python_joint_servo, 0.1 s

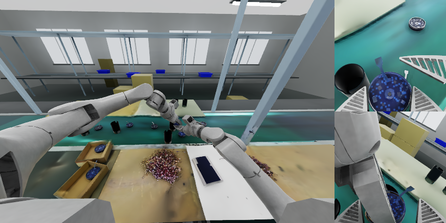R joints -73 -30 -19 -136 -5 -51 15, 460 -68 144, 85 38 -37, 52 -73 44, 82. L joints 1 35 69 -99 -102 58 36, 474 -54 131, 47 -41 -78, -65 -76 -1, 64. Base. Camera -121 26 573, 87 0 -50, 0 -100 0
right.servo_j([-1.266, -0.516, -0.327, -2.368, -0.093, -0.889, 0.267])
right.gripper.move(0.082)
left.servo_j([0.017, 0.613, 1.201, -1.735, -1.779, 1.010, 0.630])
left.gripper.move(0.064)
base.move(0.000, 0.000, 0.000)

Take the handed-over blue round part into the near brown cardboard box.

right.servo_j([-1.290, -0.527, -0.307, -2.411, -0.090, -0.908, 0.274])
right.gripper.move(0.084)
left.gripper.move(0.023)
